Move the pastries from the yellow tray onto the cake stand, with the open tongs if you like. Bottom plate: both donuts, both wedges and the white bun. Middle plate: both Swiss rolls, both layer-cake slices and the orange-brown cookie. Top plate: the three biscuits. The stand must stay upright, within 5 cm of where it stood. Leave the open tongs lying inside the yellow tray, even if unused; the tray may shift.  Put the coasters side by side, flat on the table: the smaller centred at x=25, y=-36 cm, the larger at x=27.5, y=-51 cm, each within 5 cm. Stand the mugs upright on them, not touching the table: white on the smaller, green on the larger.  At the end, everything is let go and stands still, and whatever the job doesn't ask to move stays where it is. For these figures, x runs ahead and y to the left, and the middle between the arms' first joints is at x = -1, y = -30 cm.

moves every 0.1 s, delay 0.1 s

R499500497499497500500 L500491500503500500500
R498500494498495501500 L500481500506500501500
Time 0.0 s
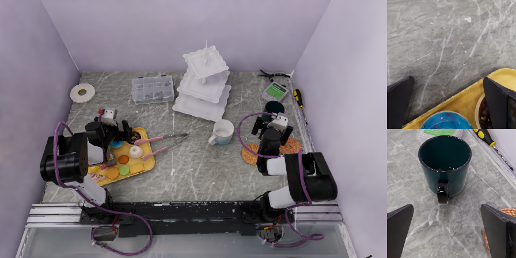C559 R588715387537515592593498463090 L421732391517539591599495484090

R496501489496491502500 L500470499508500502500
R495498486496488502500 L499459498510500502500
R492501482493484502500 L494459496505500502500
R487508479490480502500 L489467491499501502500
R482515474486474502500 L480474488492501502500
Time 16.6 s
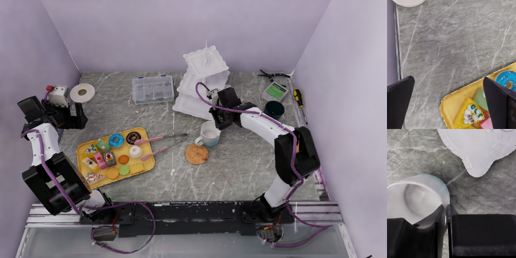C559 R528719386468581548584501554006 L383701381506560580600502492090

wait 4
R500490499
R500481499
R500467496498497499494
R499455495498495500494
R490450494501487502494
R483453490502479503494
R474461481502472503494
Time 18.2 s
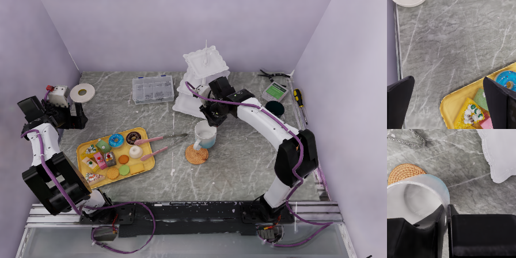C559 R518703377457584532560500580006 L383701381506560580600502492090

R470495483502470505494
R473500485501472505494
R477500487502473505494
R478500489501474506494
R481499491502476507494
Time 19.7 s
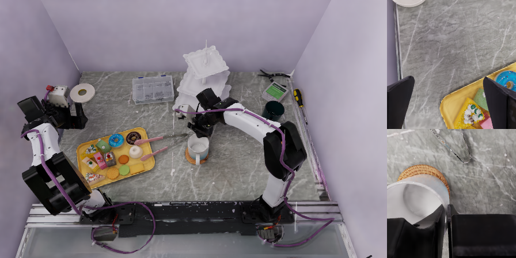C559 R507717371446583509516500599006 L383701381506560580600502492090

R495505493499496504494
R497505492498496503494
R498505492498496502494
R498505492498496502494
R498505492498496502494
R498505492498497502494
R499505492498497502494
R499504492498497502530
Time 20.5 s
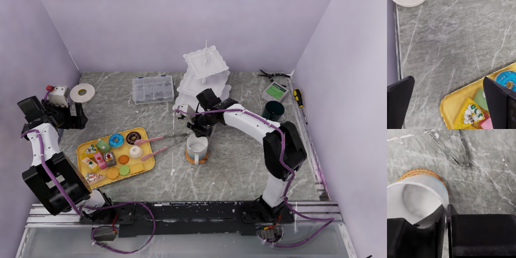C559 R506717371444582509515500599006 L383701381506560580600502492090

R499503492497497502530
R499494492497497501527
R499482495499497501500
R501469496498498500500
R502456496498499500500
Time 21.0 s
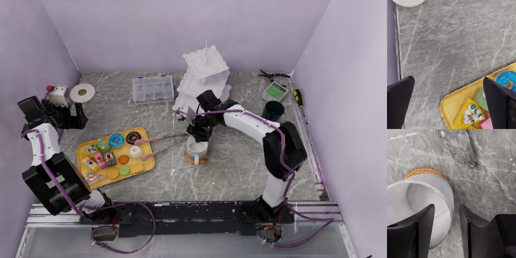C559 R506718369443582506514503599035 L383701381506560580600502492090

R506452498499504500500
R512455498499509499500
R524460497498515498500
R532459500499521498500
R545459504501527497500
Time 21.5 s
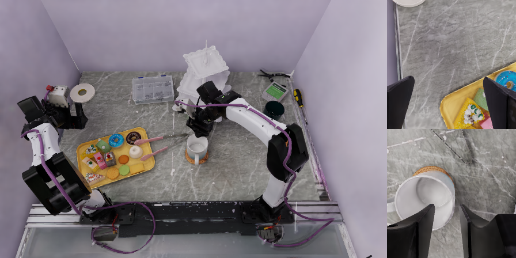C559 R507707369444583507519504598035 L383701381506560580600502492090

R556459508501531497500
R567465509501534496500
R574473508500535496500
R580483506498536495500
R583491503497535495500
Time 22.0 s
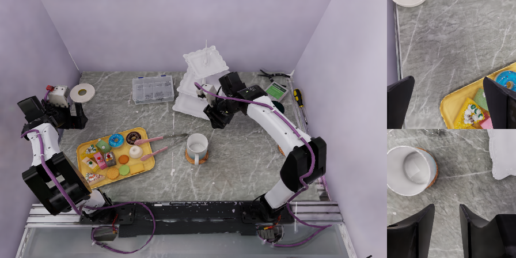C559 R526695374451583528552502586035 L383701381506560580600502492090

R585497503496535495500
R585501502496535495500
R585504503496535496500
R585506502496534496500
R584510503497534497500
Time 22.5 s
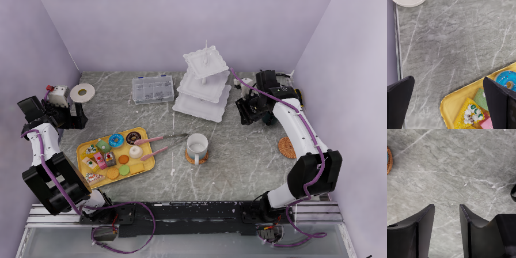C559 R557695378469586542583502556035 L383701381506560580600502492090

R583512503497534497500
R582517504497534497500
R581519508498535497500
R578527509498534497500
R575532509497534498500
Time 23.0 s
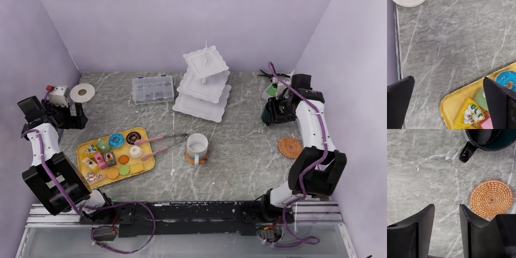C559 R587701380490588546599502517035 L383701381506560580600502492090

R567532508498532498500
R561531508499530498500
R552529507500527498500
R545529505500525498500
R537527504500522498500
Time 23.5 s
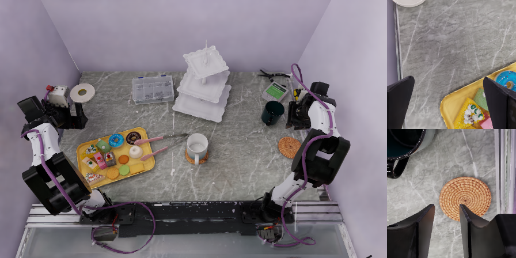C559 R609714383505590543598503482035 L383701381506560580600502492090

R531525503500520498500
R524521501499517498500
R520518499499514498500
R516512498499510498500
R513507497499508498500
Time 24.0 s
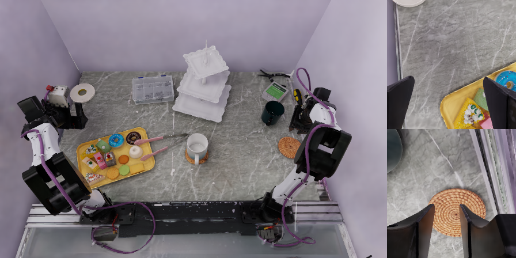C559 R616723384512591541594503466035 L383701381506560580600502492090

R511503497499506498500
R510501497499505498500
R510501496499505498500
R510502496498505498500
R509501496499504498500
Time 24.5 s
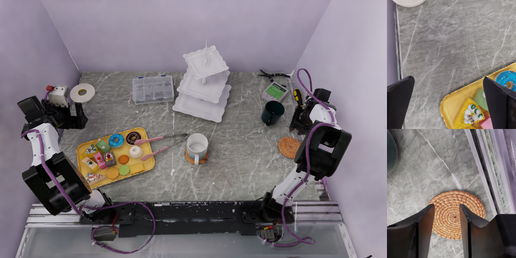C559 R617724384513590541593503463035 L383701381506560580600502492090

R506501497499502498500
R503499499
R500499500
hold
hold
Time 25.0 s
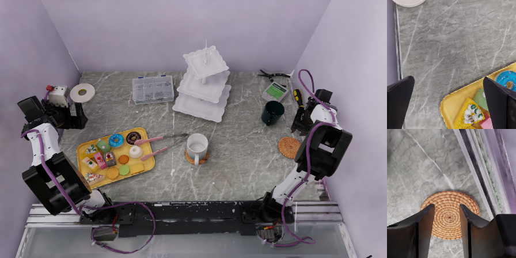C559 R619724383516591539592501460035 L383701381506560580600502492090

hold
R498503500501499500540
R498507500501497500540
R497509499501496500540
R498509501502495499517
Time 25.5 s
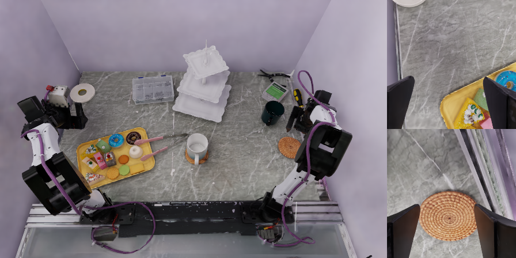C559 R619726383516591539592501460075 L383701381506560580600502492090

R498512502503493499512
R498515502504491499500
R499517503504492499500
R500517504504493499500
R500514504504495499500
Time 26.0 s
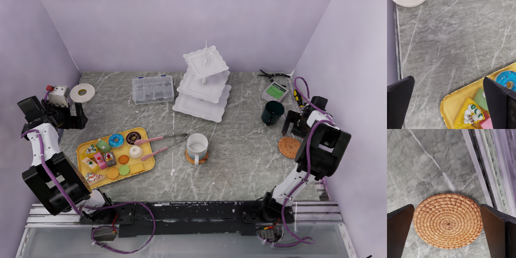C559 R618732381515590540593500463089 L383701381506560580600502492090

R499513502503496500500
R498509497502496500500
R497505494501496500500
R497502492501503500500
R496502488500510500500
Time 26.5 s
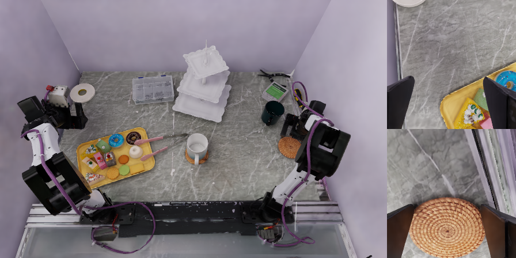C559 R618736381515589543594501465089 L383701381506560580600502492090

R495502482499520501500
R494502477498528502500
R492502473496533503500
R490502472496535503500
R487502472496536504500
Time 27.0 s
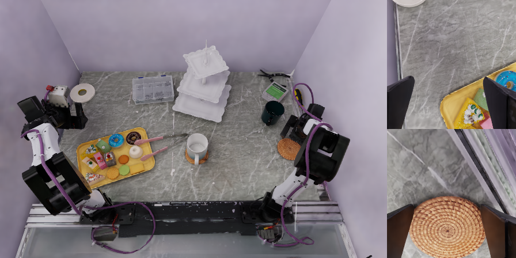C559 R618735377526588540582501443089 L383701381506560580600502492090

R484502471496537504500
R481502470495538504500
R480502469495538505500
R475502469495538505500
R471502469495538505500
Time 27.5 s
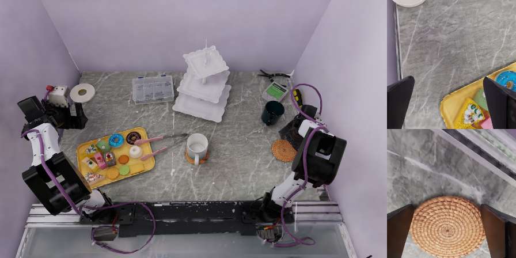C559 R615735372538589526552503415089 L383701381506560580600502492090

R464502471495536505500
R460502473495535505500
R458502475495532505500
R457502477495529505500
R457501480494525505500
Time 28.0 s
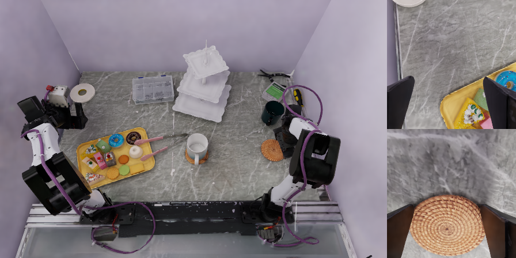C559 R604735368543590511517504402089 L383701381506560580600502492090

R455501483494521506500
R455502487494517506500
R457501492495514506500
R458501495495511505500
R458501497495509505500
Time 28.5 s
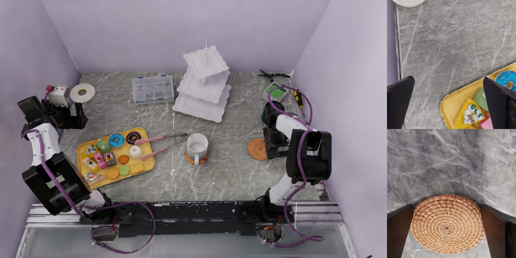C559 R589735367540591503499504400089 L383701381506560580600502492090

R458501498495506505500
R458501499495504505500
R459501499495501505500
R459501500495499504500
R460501500495496504500
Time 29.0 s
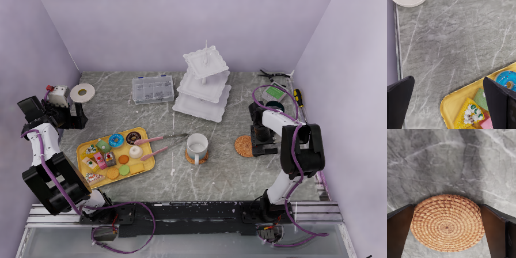C559 R574735370537593502496504400089 L383701381506560580600502492090

R462501500495493503500
R466501499495492503500
R470501499495490503500
R475501498495491503500
R478501498495491502500
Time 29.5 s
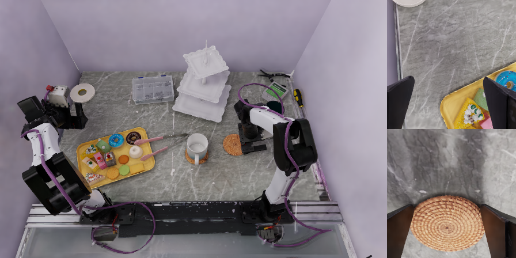C559 R562735373535594506506504400089 L383701381506560580600502492090

R484501496495493502500
R489501495496495501500
R493501494496497501500
R494501494496497501500
R495500494495497501500
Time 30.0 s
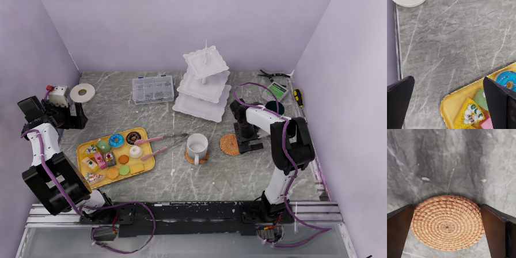C559 R559736373533594507510504401089 L383701381506560580600502492090

R495501494495497501500
R495500494496498501500
R497500494496498500500
R499500494497499500500
R501500495
R502500496
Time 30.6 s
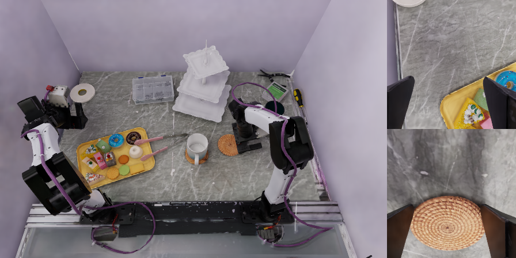C559 R557736373532595505512502401089 L383701381506560580600502492090

R502499496
R502499498
R502499498
R502499499
hold
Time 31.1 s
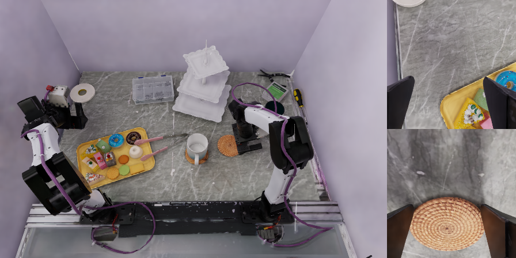C559 R557736372532595504512500401089 L383701381506560580600502492090

hold
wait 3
R507495500
R513491500
R514480498500499499500
R515470496499499499500
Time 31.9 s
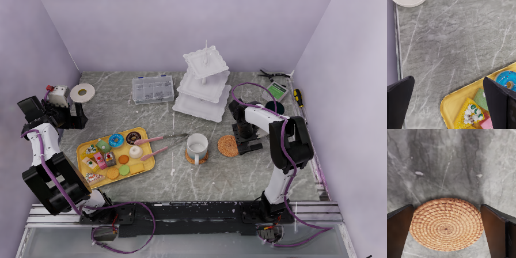C559 R557736371532595503513499401089 L383701381506560580600502492090

R518457500500492498500
R520448506502485497500
R527444514503478496500
R533444519503473494500
R540446525504469493500
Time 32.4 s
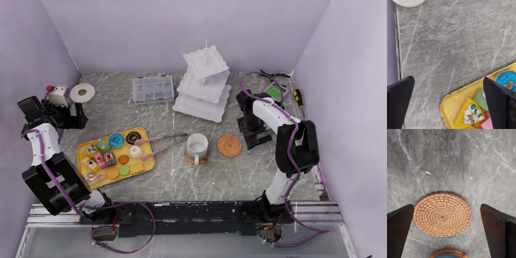C559 R563722373533594505526496403089 L383701381506560580600502492090

R544447529505466492500
R548450534507465492500
R549451538509464492500
R550457542511464492500
R549462546513464492500
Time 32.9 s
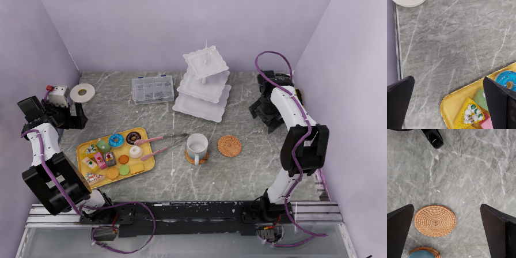C559 R579707383534592519558495419089 L383701381506560580600502492090

R545471549515465493500
R542477551516466494500
R536486549515469495500
R532492548515471496500
R527497544515474497500
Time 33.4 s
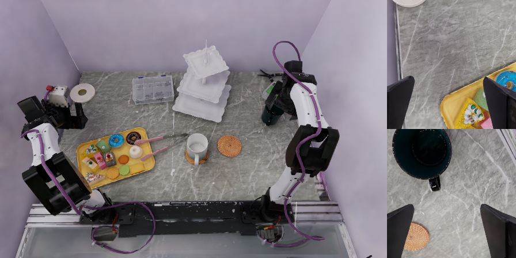C559 R596700393529589536583496444089 L383701381506560580600502492090

R523499541515476498500
R518501536515480498500
R515504530513483499500
R511508524510487499500
R509508520509490500500
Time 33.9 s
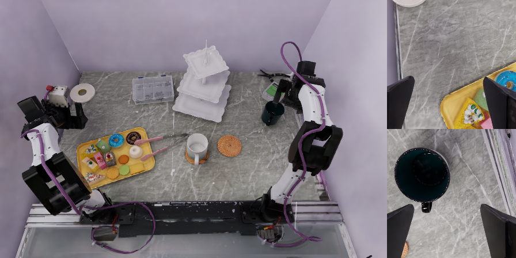C559 R603703400520586548593498465089 L383701381506560580600502492090

R507504518509494500500
R505501516509496500500
R504498516509498500500
R503497515508498500500
R503497514508499500500
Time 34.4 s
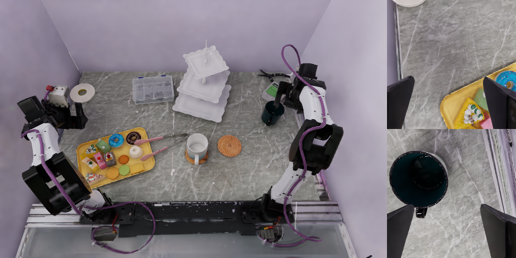C559 R605705401517585550596498470089 L383701381506560580600502492090

R503497514508499501500
R503497513507500501500
R504495511506500500500
R503495509505500499500
R501496506503500499500
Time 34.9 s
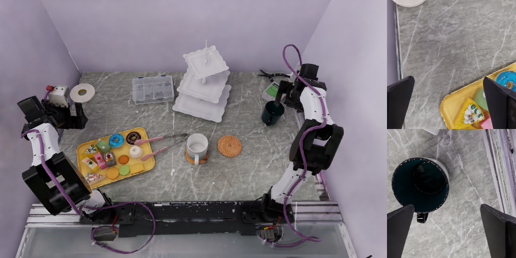C559 R605705404516583554596500471089 L383701381506560580600502492090

R500498503
hold
hold
hold
hold
R500504503500500500490
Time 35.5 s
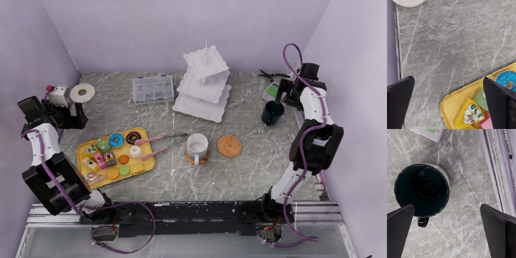C559 R606704405516581556596501471089 L383701381506560580600502492090

R502507507500500500490
R503511511500500500481
R504514514500500500481
R504518514501500500481
R505520515503500499481
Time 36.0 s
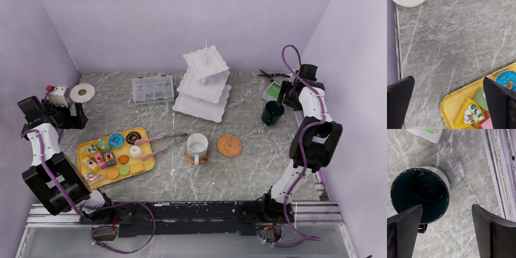C559 R606709407516582554596501471064 L383701381506560580600502492090

R504521512504500499481
R503524508503500499481
R502524504501500500486
R502521502500500500492
R501513502
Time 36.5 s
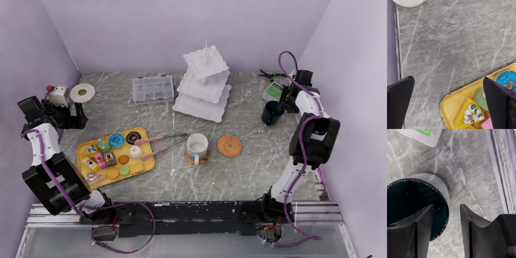C559 R607717409516582555596501471035 L383701381506560580600502492090

R501507502
R501503502
R502502502
R501502501
R501503501
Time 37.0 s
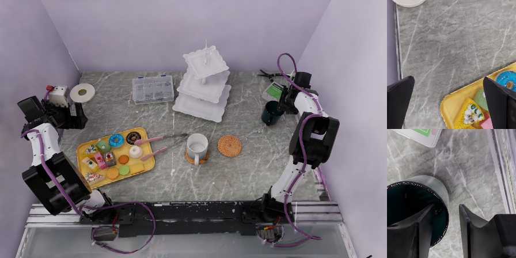C559 R607719409516581556596501471034 L383701381506560580600502492090

R501503500
R501503500
hold
hold
R500500500500500500490
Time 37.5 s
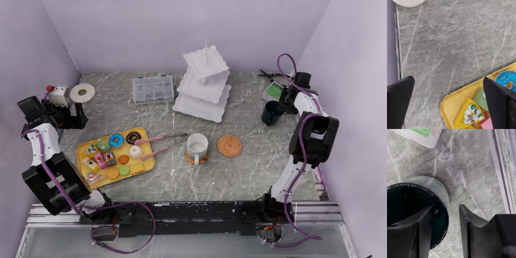C559 R607720409516582556596501471034 L383701381506560580600502492090

R500500499500500500490
R500500499500500500481
R500500499500500500483
R500499500500500500484
R501498501500500500489
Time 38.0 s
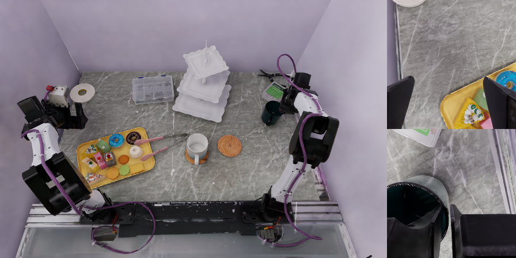C559 R607720409516582555596501472009 L383701381506560580600502492090

R501498500500500500493
R501498500500501500494
R501498500500501500495
R501498500500501500495
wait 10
R500498501
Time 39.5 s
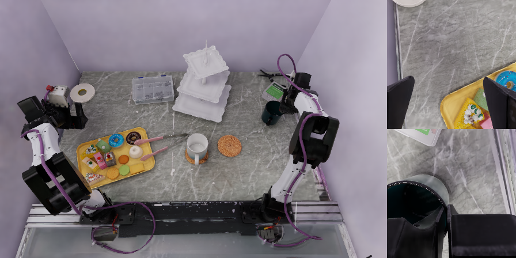C559 R607720409516582555596501472006 L383701381506560580600502492090

R500499502
R500499502
R500499502
R500499502
R500499502
R500499502
R500499502
R500499502
R500499502
R500499502
R500499502
R500499502
R500499502
hold
R500489501
R499479500
R497465497500500500494
R494454493499499500494
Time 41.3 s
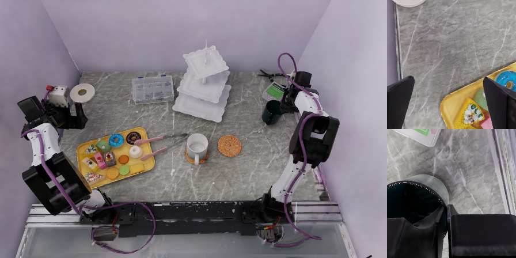C559 R607718409516582554596501471006 L383701381506560580600502492090

R477452482500497500495
R461452471501495500494
R445458459502493500494
R433463453503492500494
R433475451502492501495
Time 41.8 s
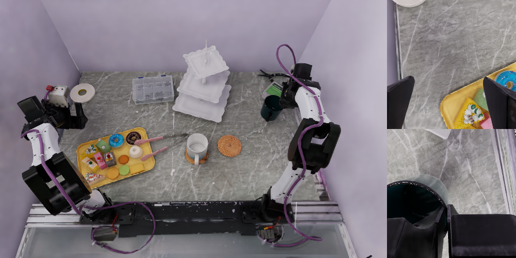C559 R598705405515582556597500475006 L383701381506560580600502492090

R438486452500492501495
R446496456499493500494
R450500458499494500494
R454503460500494500495
R456503462501494500495
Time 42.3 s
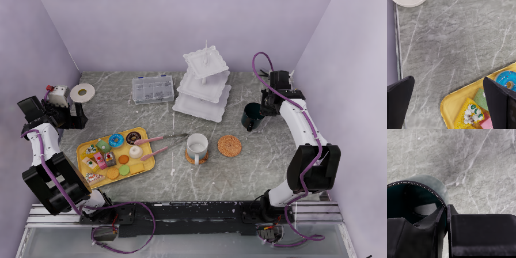C559 R574700390506582557599501488006 L383701381506560580600502492090

R461505466502493500495
R464507469502492500495
R469512474502492500495
R473514479503491500495
R482518488504494500495
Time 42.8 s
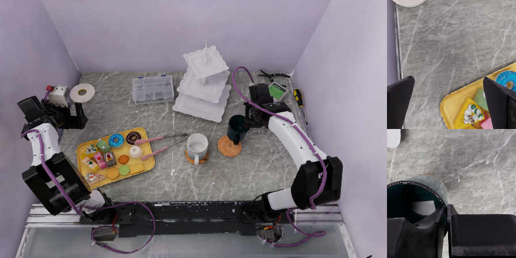C559 R558704378499583556600501501006 L383701381506560580600502492090

R489521495505496501495
R496521500505498501495
R498521502505499501495
R498517502505499501495
R498517502505499501495
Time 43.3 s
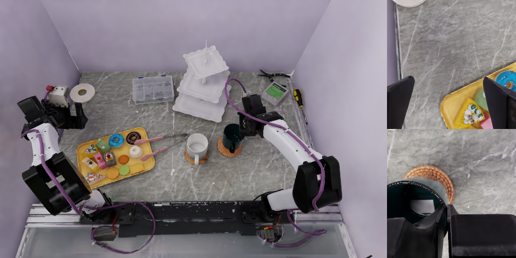C559 R555713374497583556600501505006 L383701381506560580600502492090

R499515500503499500495
R499514499
R499509499
R499507499
R499506499
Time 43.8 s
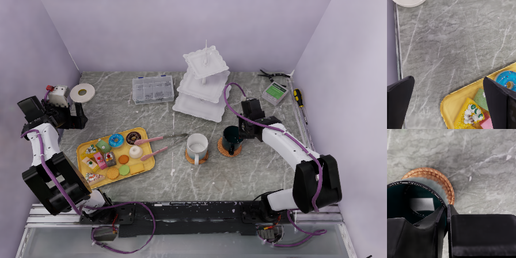C559 R555717375496582557600501505006 L383701381506560580600502492090

R499505498
R499506498
R500505497
R500502499
hold
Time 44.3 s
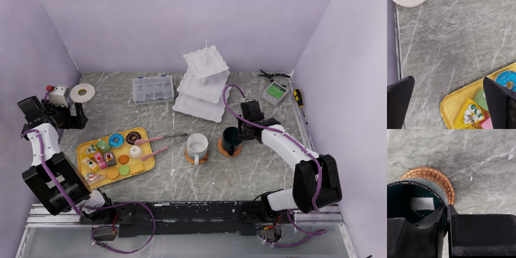C559 R555719374496582557600501505006 L383701381506560580600502492090

hold
hold
hold
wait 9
R500499498499500500530
R500498499499500500530
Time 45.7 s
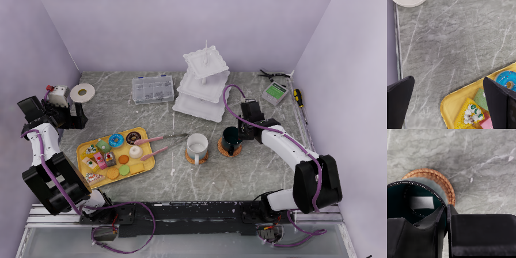C559 R555719375496581558600501505007 L383701381506560580600502492090

R500490498499500500527
R500483498
R500472496498499499500
R500463496497499499500
R493461496499494499500
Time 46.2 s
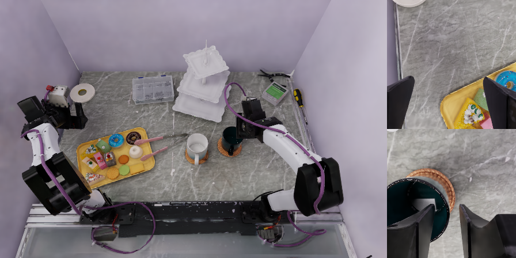C559 R555714375496580559600501506035 L383701381506560580600502492090

R488466494499491499500
R476472491500485499500
R466475491501482499500
R451475493503477501500
R441474495504474502500
